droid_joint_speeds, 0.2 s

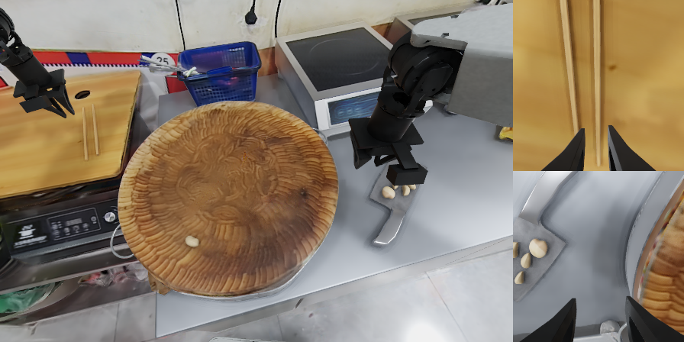R joints -66 -55 91 107 34 39 70, 496 -192 174, 1 -1 -100, -12 99 -1, 39. L joints 70 60 -89 -63 -29 -53 57, 641 544 176, 0 0 -100, -50 87 0, 18. Camera 198 -15 555, 57 9 -81, 7 -100 -6

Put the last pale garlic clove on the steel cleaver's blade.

[0.01, 0.17, 0.05, 0.16, 0.07, 0.00, 0.04, 0.56, 0.00, 0.00, 0.00, 0.00, 0.00, 0.00, 0.00, 0.80]
